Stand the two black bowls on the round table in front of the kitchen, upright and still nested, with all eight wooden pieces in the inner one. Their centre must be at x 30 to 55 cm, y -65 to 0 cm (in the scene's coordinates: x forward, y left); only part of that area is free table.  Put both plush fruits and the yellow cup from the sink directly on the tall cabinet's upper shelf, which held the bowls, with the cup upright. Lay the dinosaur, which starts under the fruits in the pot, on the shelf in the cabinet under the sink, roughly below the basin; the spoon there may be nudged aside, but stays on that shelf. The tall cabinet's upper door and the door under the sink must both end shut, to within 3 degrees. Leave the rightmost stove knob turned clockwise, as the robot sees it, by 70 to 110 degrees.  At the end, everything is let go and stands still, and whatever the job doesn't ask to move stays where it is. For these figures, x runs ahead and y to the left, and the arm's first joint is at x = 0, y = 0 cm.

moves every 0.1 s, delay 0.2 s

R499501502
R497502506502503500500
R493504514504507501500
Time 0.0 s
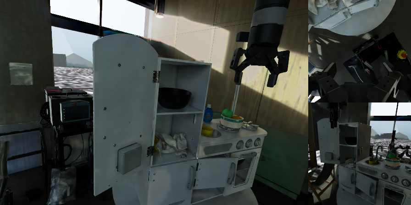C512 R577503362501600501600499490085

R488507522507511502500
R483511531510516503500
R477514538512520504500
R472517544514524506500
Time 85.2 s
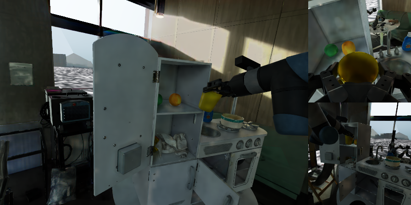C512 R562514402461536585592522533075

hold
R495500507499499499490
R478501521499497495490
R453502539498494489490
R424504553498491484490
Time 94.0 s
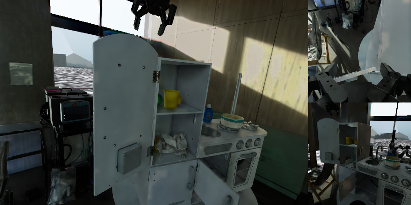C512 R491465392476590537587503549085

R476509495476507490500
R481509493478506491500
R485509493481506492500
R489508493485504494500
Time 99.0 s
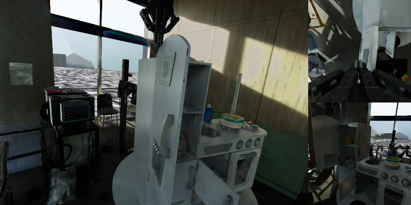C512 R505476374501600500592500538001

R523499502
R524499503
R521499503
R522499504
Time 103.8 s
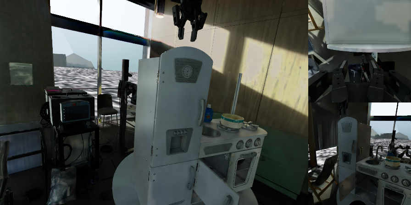C512 R530465397500600500592500538043

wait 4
R514500508501504500500
R549498525505512500500
R594497543510523500500
R636496552515533499500
R619496543513528499500
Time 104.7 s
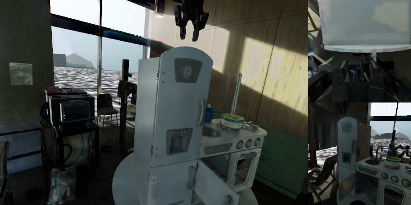C512 R536465401501600502594499533043

R625497535513530498500
R604498523511525498500
R576499514508518498500
R550500507505512499500
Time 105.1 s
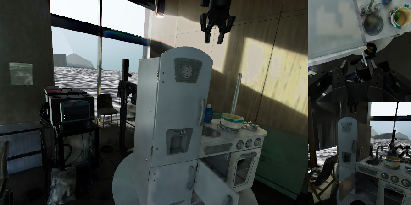C512 R566464412504599513600495508043

R528500503503506499500
R514500501502503500500
R507500500
R503500499
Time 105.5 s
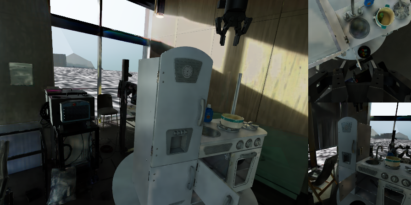C512 R577464414506598517600494499043

hold
hold
hold
R502510512499500501500
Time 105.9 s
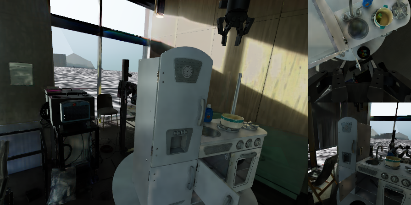C512 R579464414506598517600494498043

R511539544496500505500
R530581586493501511500
R529577581494501511500
R553617610493502517500
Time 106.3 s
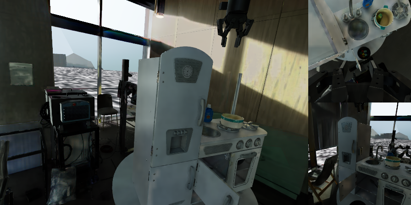C512 R580468419504599516600496498043

R545594584495502514500
R535573562496501510500
R559604576496502515500
R548584558497501512500
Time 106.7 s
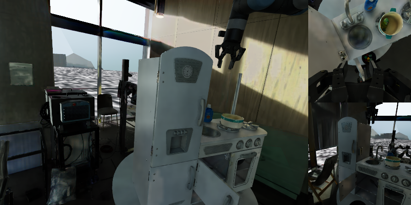C512 R590491442493599511600508496043

R577624575498503518500
R564601557499502514500
R549578541499502511500
R565597542501503513500
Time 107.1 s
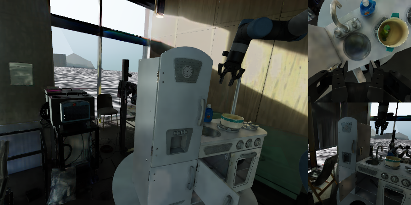C512 R604514458481598510598519494043

R574608539502503515500
R564592531502503513500
R557581524502502512500
R537554514501502508500
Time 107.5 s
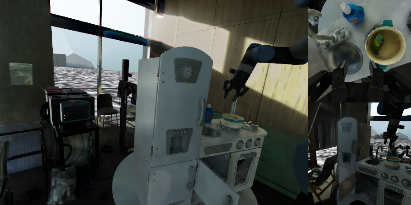C512 R619536468471595511595530492043

R522535508500501505500
R511521504
R505513502
R502508501
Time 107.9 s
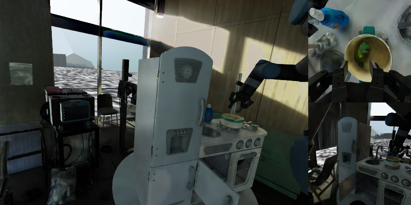C512 R628547471466593513593536491043

R500506500
R500505500
R499503500
hold
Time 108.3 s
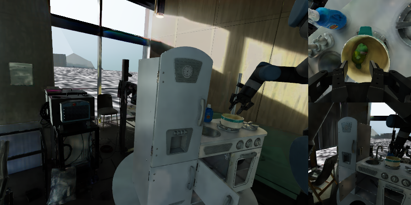C512 R629549471465593513593536491043

hold
hold
R500498500
R500498500
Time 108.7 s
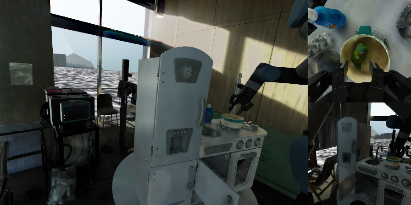C512 R628550471465593512593536491043

R500498500
R500498500
R500498500
R500498501
R498504501498499500500
R496509502495499501500
R495514502493499501500
R493519502492499501500
R492523501492499501500
R492524501493499501500
R491525501495499501500
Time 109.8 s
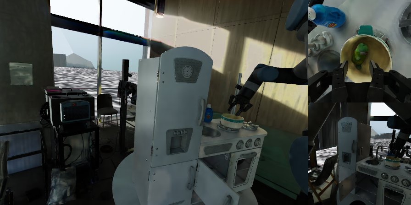C512 R627552472464593507593537490043

R491526500497499501500
R491525500
R491526500
R491526500
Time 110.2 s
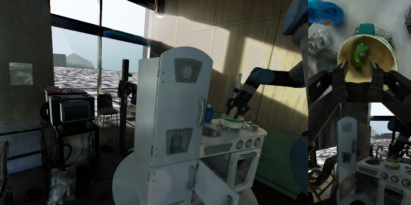C512 R625557472463593503592537490043

R492523500
R494521499498501498500
R496519499498502496500
R500517498497505490500
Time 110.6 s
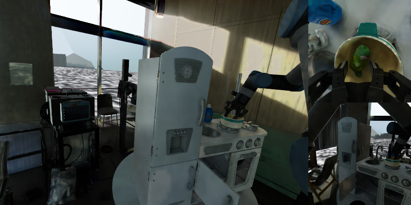C512 R624562473463593503592537490043

R503516497496506486500
R503513497496506487500
R503511497497504490500
R502508497498503494483
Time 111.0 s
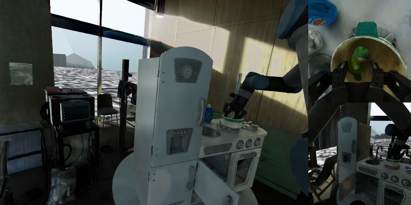C512 R624565472471596503595529486043

R501507498499501497483
R500506498499501499465
R499505498499500500465
R499505498499500500478
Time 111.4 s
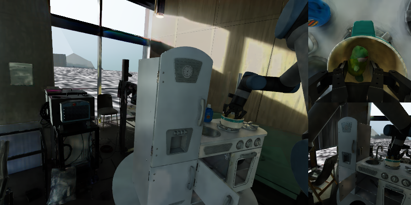C512 R624565472476597502596524484030

R499505498499500500480
R501499498499500500480
R502493498499500500480
R504488497
R505482498
R506477499
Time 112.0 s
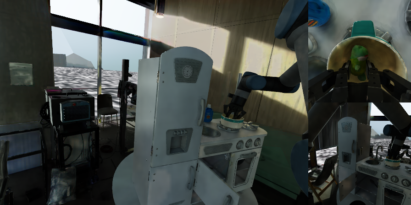C512 R624565472476597502596523483028

R507474500
R507472501
R507471501
R507471501
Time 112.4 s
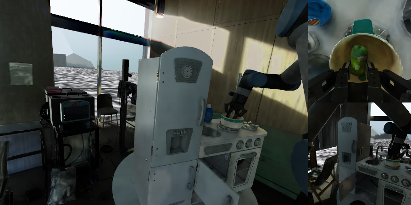C512 R625561471476597501596523483028

R507471501
R507470502
R507470502
R506476502
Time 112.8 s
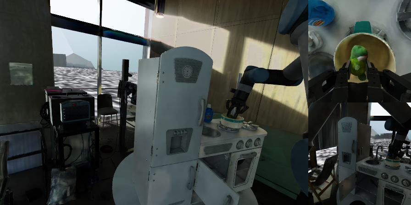C512 R626556471476597501596523483027

R505482501
R504487501
R503491501
R503492501
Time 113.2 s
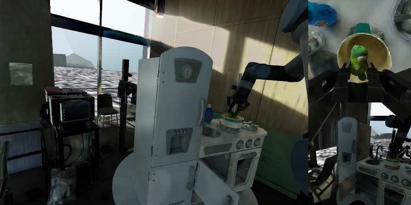C512 R627551471476597501596523483027

R503493501
R502494501
R502496501
R501498501
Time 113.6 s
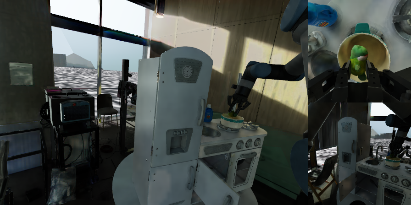C512 R628550471477597501596523483027

hold
hold
hold
hold
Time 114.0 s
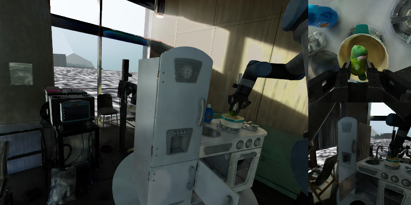C512 R628549472476597502596524484027

R500501499501499501490
R502501496506497504490
R505500490512494507490
R508498483520491510490
R510494474528487512490
R510489465536484513490
R508483456543481511490
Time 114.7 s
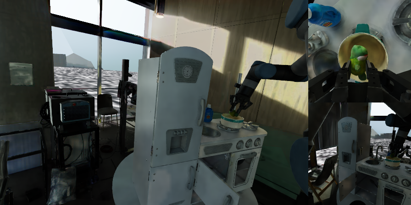C512 R629549469470595511595531492027

R504477448548480509490
R499472441550479505490
R494470438550481501490
R489470439546483498490
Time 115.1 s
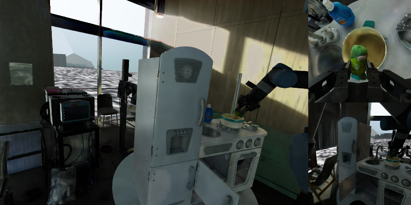C512 R632545459457582537590539519027

R487473445540486496490
R487479456530490496490
R490486470519493497490
R493492482511496498490
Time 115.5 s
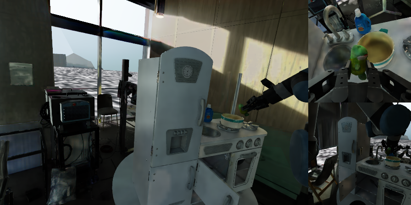C512 R630538446451565559586526544027

R496497490505498499490
R498499495
R499501497
R499501498
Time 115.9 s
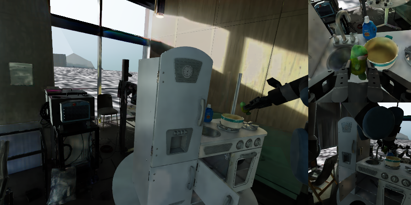C512 R628535442450560563585520549027

R499501499
R500501499
R501506500
R502519500500500502490
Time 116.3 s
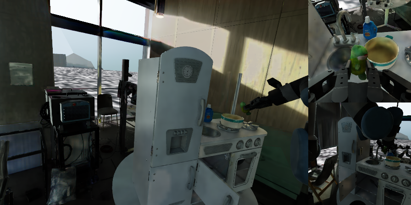C512 R628536441450560563585520549027

R503538498500500504490
R504561495500501506490
R502583490499501509490
R498600482499501511490
R492610472499501513490
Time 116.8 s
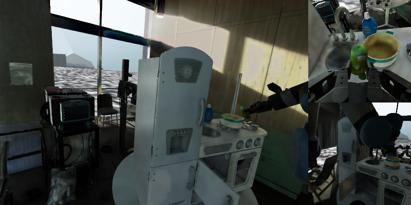C512 R629545440448558563584523549027

R484613462500502514490
R476608453500502515490
R469598447501503515490
R463584444501503515490
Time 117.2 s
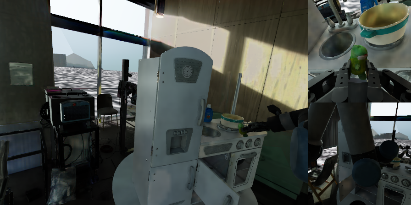C512 R627571434443552563582532548027

R461568444501504514490
R461553449501503513490
R466538457501503511490
R473525468501502508490
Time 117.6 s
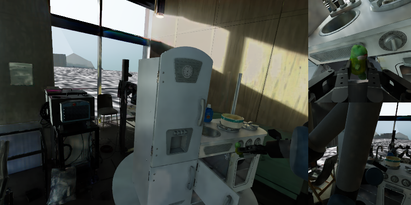C512 R619591421439545566579541546027

R482515479500502505490
R489509487500501503490
R494505493
R497504496
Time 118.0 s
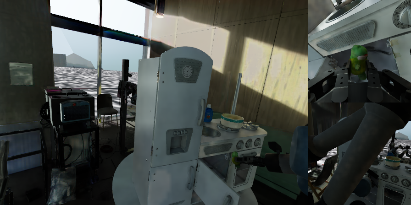C512 R613596414438540567577545545027

R498503498
R499503499
R499502499
hold
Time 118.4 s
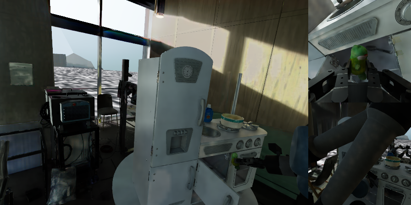C512 R612597413438540567577545545026

hold
R501503504501500499490
R502511512503498497490
R502523525506497493490
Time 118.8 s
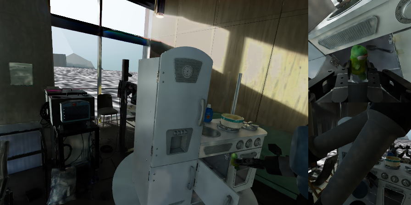C512 R612597412438540567577546544026

R499537538510495489490
R493549550514493486490
R484557558518492484490
R473562560521491483490
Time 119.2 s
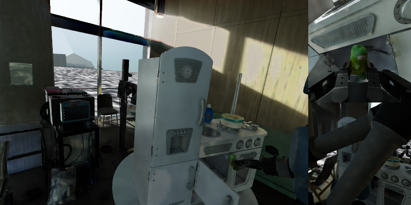C512 R613604419438540568578538549026

R462562557524490484490
R453559549525491486490
R448552539524491489490
R450543528521492491490
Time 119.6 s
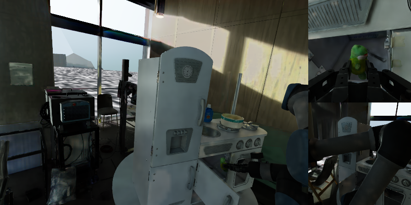C512 R606618433438536570578518560026

R459532518516494494490
R471520510511496496490
R482512505506498498490
R491506503503499499490
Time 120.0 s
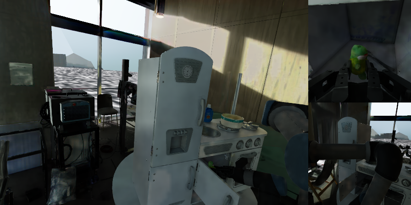C512 R595628439436529571575503566026

R495502502
R498501502
R499500502
hold
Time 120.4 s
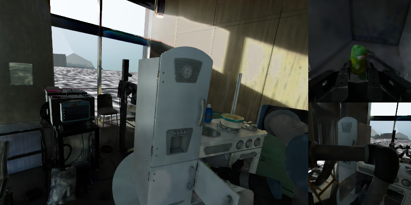C512 R593630439436528571574500567026

hold
R496501505
R492502509
R490503511
R487504514
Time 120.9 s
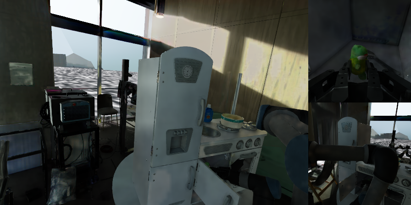C512 R592630440436528571574500567026

R486505515
R486505515
R486507515
R487508515
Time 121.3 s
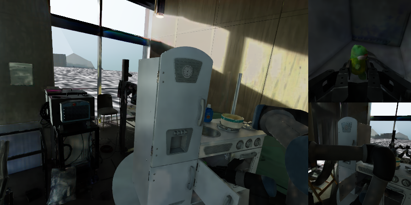C512 R589631444436528571574500567026

R489511513
R491512510
R494510506500500500514
R497507503
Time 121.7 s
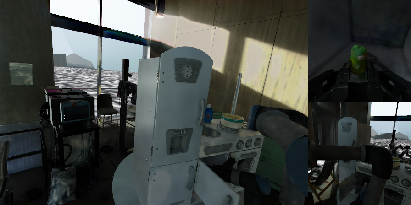C512 R586633447436528571574500567026

R498505502500500500520
R499503501500500500520
R504501496500500500513
R508499491500500500506
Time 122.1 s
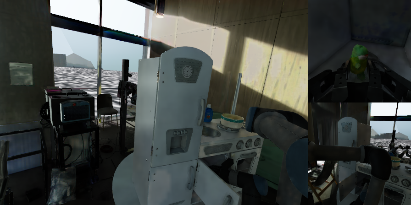C512 R585634448436528571574500567040

R511498488
R512497486
R512496486
R512496487
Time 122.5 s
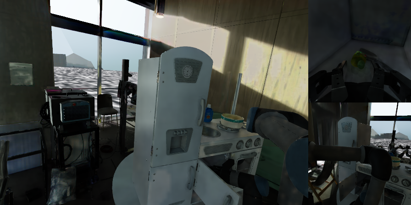C512 R587634446436528571574500567046

R511496488
R511495489
R510495490
R509495491
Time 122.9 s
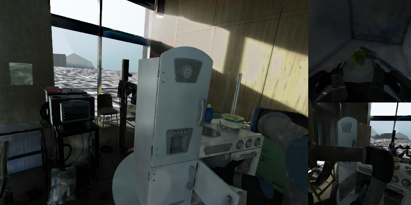C512 R589634443436528571574500567046

R508495493
R509490492500500500474
R509486492500500500474
R510481491500500500474
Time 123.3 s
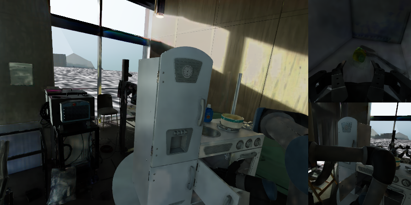C512 R591634441436528571574500567046

R509482493
R507486495501500500487
R506490497
R504493499
